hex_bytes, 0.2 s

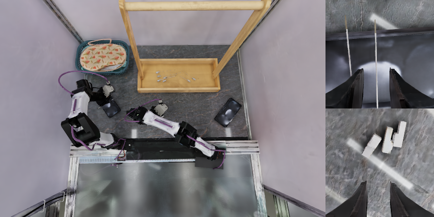R -48 958 149, 39 87 31, 66 -3 -75, 21. L -368 952 266, 42 87 25, 55 -2 -83, 24. Camera 1004, 0 98 21, 100 0 0

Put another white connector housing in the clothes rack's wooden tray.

8047FF8108097FB802C2D800800800800800800B6A
